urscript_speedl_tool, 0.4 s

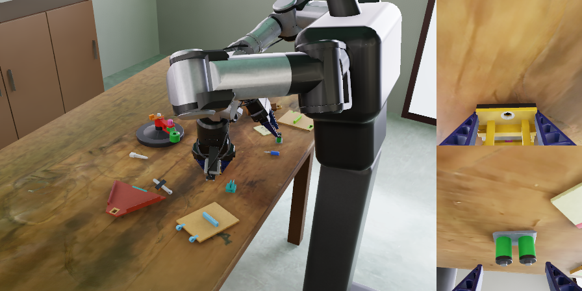R 195 748 1344, 50 87 -7, 14 0 99, 53. L -12 775 1146, 0 97 25, -100 -1 6, 48. Camera 788, 0 51 86, 100 0 0

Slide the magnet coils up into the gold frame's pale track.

speedl(in_tool([-0.001, 0.000, 0.030, 0.00, 0.00, 0.00]), a=5) # right
rq_move(126) # right
speedl(in_tool([0.000, 0.000, 0.000, 0.00, 0.00, 0.00]), a=5) # left
rq_move(247) # left
